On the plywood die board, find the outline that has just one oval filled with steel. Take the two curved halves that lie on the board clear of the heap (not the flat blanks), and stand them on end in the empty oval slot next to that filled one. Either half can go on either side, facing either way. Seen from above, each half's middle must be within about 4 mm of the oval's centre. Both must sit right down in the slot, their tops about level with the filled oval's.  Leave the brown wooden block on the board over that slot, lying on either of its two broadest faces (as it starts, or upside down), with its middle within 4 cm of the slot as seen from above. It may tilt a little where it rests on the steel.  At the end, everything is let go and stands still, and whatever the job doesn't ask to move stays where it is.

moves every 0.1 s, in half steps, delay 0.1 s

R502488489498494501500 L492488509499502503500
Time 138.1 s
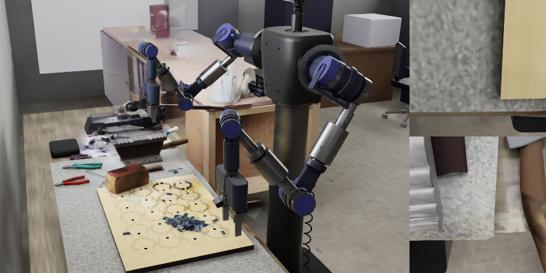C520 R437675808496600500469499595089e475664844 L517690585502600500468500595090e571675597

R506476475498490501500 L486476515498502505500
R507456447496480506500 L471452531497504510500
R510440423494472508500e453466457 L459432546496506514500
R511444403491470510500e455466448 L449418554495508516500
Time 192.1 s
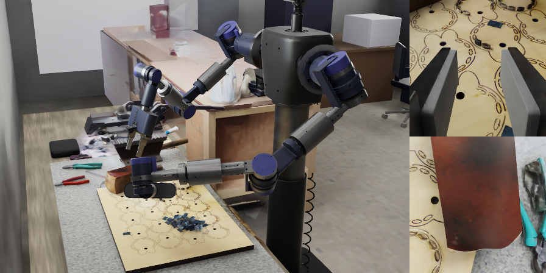C520 R427680712471594481446500584089e479658791 L455686641502544590600500498022e539638575

hold
hold
R495514498500494500500
R492526494500488500500
R489544491499482498500
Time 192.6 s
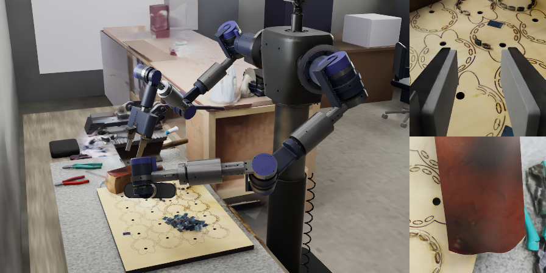C520 R426682711471593479442500581089e479659792 L455686641502544590600500498022e539638575

R483558487500478500500
R483560489502486499500
R485554488
R485552488
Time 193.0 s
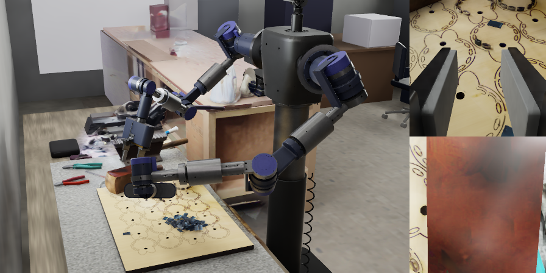C520 R422694709474594477434500575089e480661794 L455686641502544590600500498022e539638575

R485554488
R490542491
R494530494
R496516495
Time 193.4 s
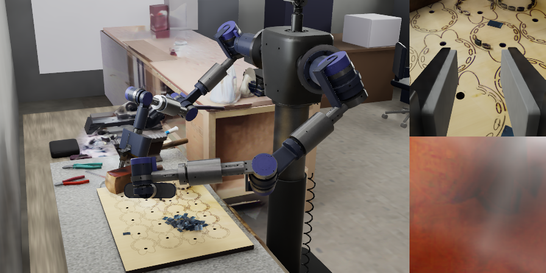C520 R420704707474594477434501575089e481662795 L455686641502544590600500498022e539638575

R500504500
hold
hold
hold
R499500498500498500476
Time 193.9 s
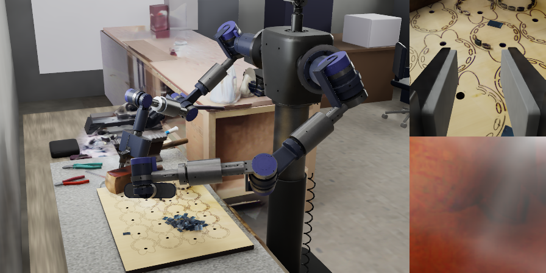C520 R420704706474594477434501575089e481662795 L455686641502544590600500498022e539638575

R500500500500498500476
R500500500500500500490
R500500500500500500490
R500500500500500500490
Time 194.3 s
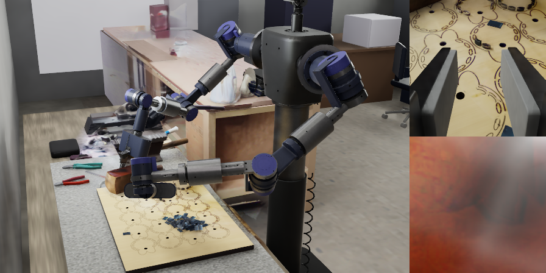C520 R420704707474594477433500574077e481662795 L455686641502544590600500498022e539638575

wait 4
R500490500
R500482500
R503468497500498500490
R506454494498496501490
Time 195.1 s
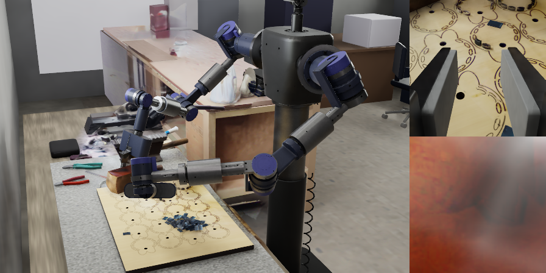C520 R421703708475594478433500574077e481662794 L455686641502544590600500498022e539638575

R526458478498486501490
R550470466500474500490
R569484453500466500490
R581494445498460501490
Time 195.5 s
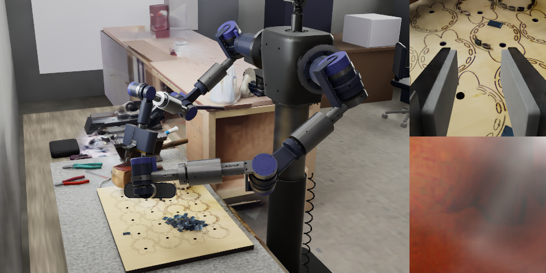C520 R430696701480594474421500561077e481661791 L455686641502544590600500498022e539638575

R588496442498456501490
R586498443500458500490
R581502445500462500490
R575504449498464501490
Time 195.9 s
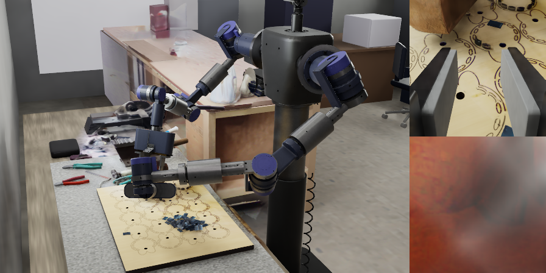C520 R449696689489594469405500532077e484661787 L455686641502544590600500498022e539638575

R553516465500474500490
R531526479500484500490
R513524489500492500490
R503520497
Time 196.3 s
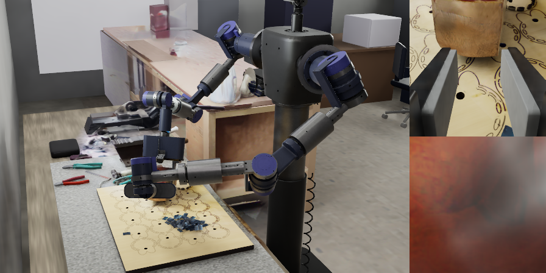C520 R457700684493594467402500519077e487661785 L455686641502544590600500498022e539638575

R499508498
hold
hold
hold
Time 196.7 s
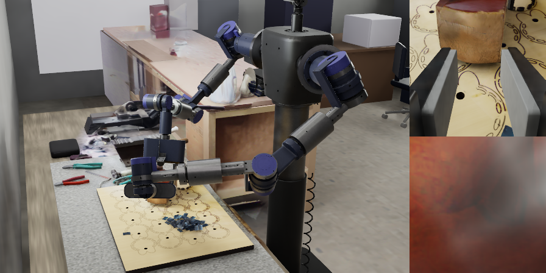C520 R457702684494594467402500519077e487662786 L455686641502544590600500498022e539638575

R499500498
R499504498
R500504500
R500504500
R502506499
R500500500
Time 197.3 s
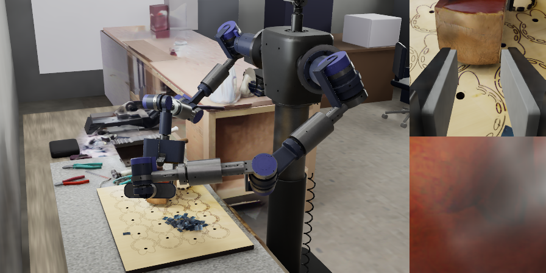C520 R457702683493594467402500519077e487662786 L455686641502544590600500498022e539638575

R500500500
hold
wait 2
R500500500500500500514
R500500500500500500514
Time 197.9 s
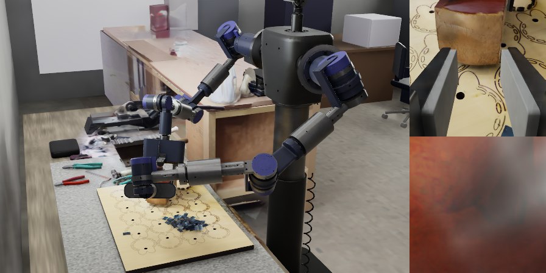C520 R457702683494594467402500519086e487662785 L455686641502544590600500498022e539638575

hold
hold
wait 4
R501492504
R502482506
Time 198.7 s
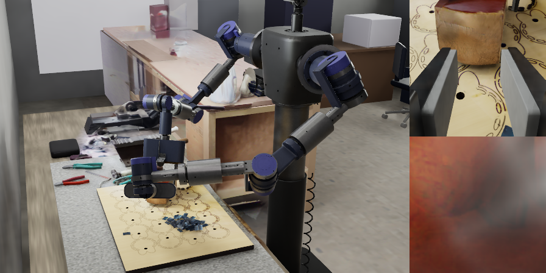C520 R457702683494594467402500518090e487662785 L455686641502544590600500498022e539638575

R502464512
R502448518
R502430518
R501416516
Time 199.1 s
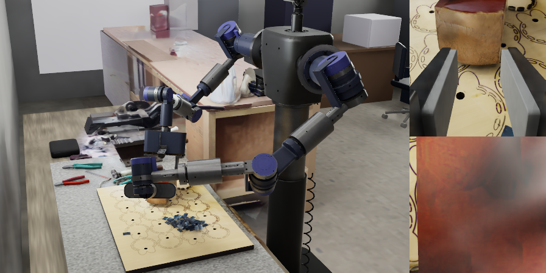C520 R458693686494594467402500518090e485660785 L455686641502544590600500498022e539638575

R501410510
R499410504
R500434500
R499456498e503484478
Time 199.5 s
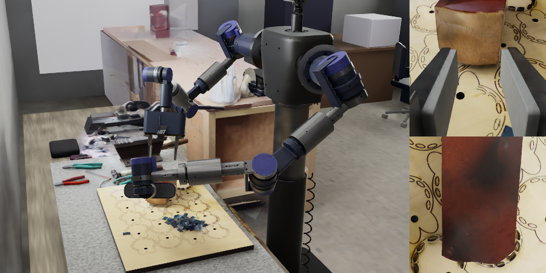C520 R457673688493594466402499518090e481654780 L455686641502544590600500498022e539638575

R500480500e510496486
R502496499
hold
hold
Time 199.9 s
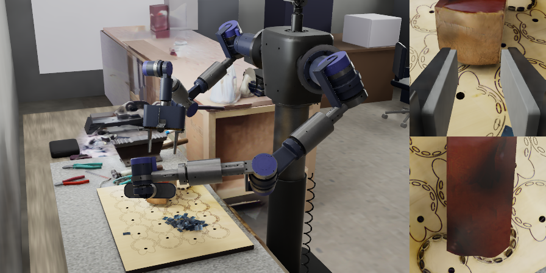C520 R458670688493594466402500518090e481652778 L455686641502544590600500498022e539638575

hold
hold
hold
hold
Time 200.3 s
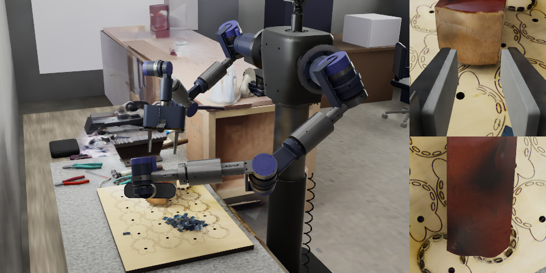C520 R458670688493594466402500518090e481652778 L455686641502544590600500498022e539638575

hold
hold
hold
hold
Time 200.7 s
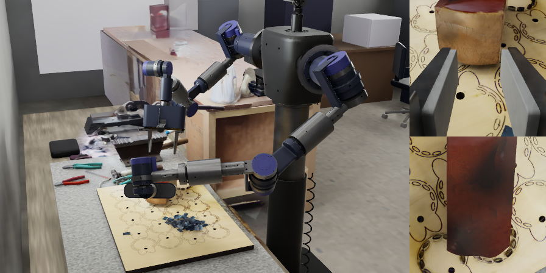C520 R458670688493594466402500518090e481652778 L455686641502544590600500498022e539638575

hold
hold
hold
hold
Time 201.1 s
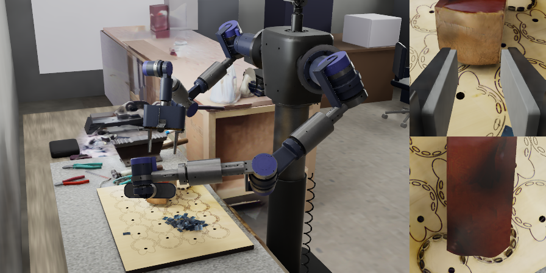C520 R458670688493594466402500518090e481652778 L455686641502544590600500498022e539638575

done
